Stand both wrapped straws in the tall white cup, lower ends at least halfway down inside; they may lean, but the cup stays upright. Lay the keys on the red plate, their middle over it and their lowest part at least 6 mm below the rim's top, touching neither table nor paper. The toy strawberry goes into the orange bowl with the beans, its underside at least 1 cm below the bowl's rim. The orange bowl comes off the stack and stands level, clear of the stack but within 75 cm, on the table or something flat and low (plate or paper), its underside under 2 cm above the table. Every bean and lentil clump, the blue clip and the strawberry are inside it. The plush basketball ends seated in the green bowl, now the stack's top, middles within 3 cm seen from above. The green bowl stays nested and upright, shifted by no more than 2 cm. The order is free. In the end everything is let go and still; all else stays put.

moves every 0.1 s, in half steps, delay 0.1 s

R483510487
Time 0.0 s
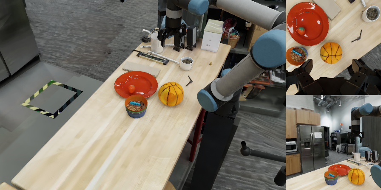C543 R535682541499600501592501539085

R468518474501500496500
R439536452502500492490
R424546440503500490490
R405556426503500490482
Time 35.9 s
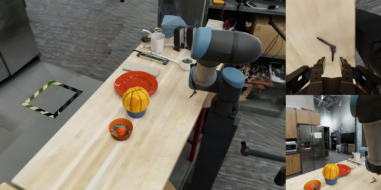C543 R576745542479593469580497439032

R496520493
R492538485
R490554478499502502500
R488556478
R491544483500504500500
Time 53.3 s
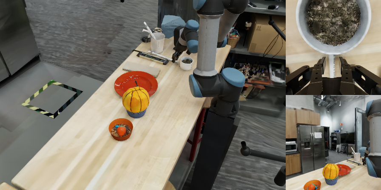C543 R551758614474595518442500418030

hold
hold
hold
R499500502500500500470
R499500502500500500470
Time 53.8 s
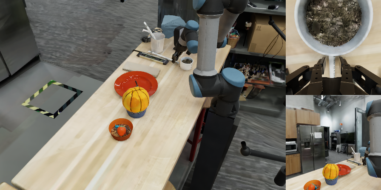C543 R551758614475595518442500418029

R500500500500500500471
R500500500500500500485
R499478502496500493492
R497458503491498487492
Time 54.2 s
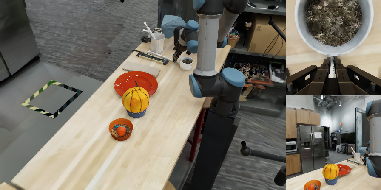C543 R551758614475595517442500418008

R494424507486496477492
R492408506483496474492
R491386510479494466492
R490382512477494464492
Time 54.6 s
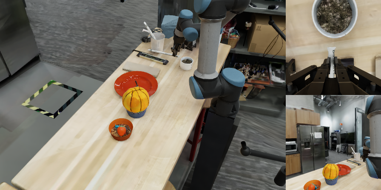C543 R550745615489599507444500417008

R490368514475490457492
R488358513475486453492
R480352517471484450492
R475356520471484450492
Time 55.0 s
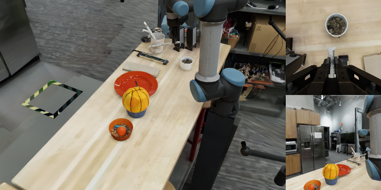C543 R548720617517598491450501413008

R468360530476478449492
R468364536480470448492
R461368545484460449492
R458370550486456450492
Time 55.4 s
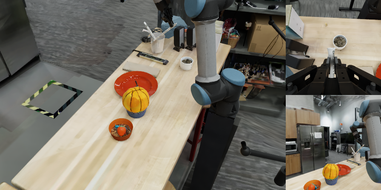C543 R543695622550585482464501407008

R452382555487454452492
R449392558487454452492
R485430564490470464492
R521458569495488474492
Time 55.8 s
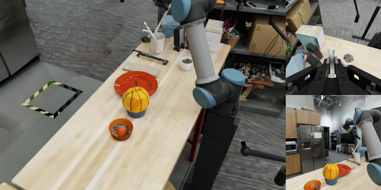C543 R535673633576565494492500400008

R541488558498500485492
R532494547499500489492
R518500524
R509500511
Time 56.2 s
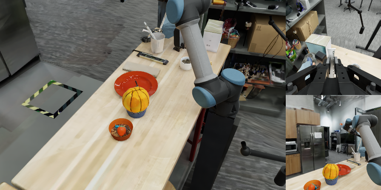C543 R540670642583556496495500400008

hold
hold
R506524500
R511548499
R502584501
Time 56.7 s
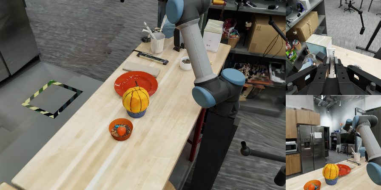C543 R541672643583556496495499400008

R489602501
R481612501
R479610500
R484586499
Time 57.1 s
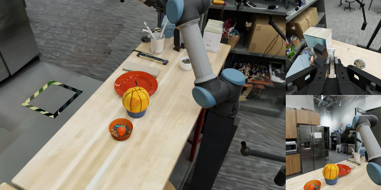C543 R539690643583556496495500400008

R488566498
R494548498
R496546499
R498530499500500500522
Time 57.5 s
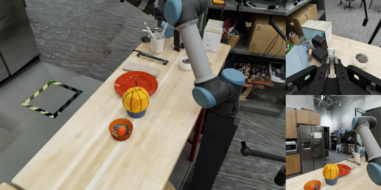C543 R537702644583556496495500400008

R499516498500500500522
R499504498500500500522
R499502498500500500512
hold
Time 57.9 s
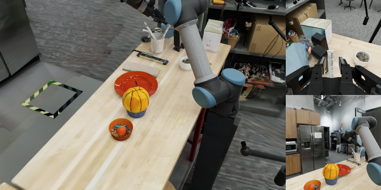C543 R537704644583556496495500400029

hold
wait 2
R492484500500500508500
R484468499501500519500
R485440500502500534519
